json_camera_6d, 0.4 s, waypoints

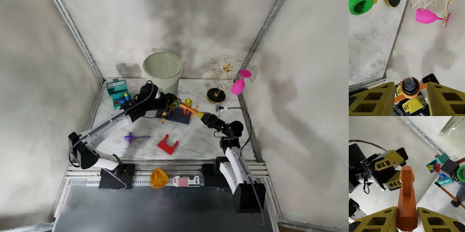R 128 -11 761, -87 -49 11, 20 -14 97, 18. L 10 -71 767, 79 -12 60, 34 -72 -60, 30. Camera 952, 2 -51 -86
{"right": {"position": [0.128, -0.011, 0.761], "rotation": [0.461, -0.860, -0.216, 0.197, -0.138, 0.971], "gripper": 0.018}, "left": {"position": [0.010, -0.071, 0.767], "rotation": [-0.504, -0.683, 0.528, 0.345, -0.720, -0.602], "gripper": 0.030}}

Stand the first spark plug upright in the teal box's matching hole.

{"right": {"position": [0.128, -0.011, 0.760], "rotation": [0.464, -0.856, -0.228, 0.202, -0.148, 0.968], "gripper": 0.000}, "left": {"position": [0.016, -0.073, 0.770], "rotation": [-0.496, -0.681, 0.539, 0.337, -0.723, -0.603], "gripper": 0.030}}
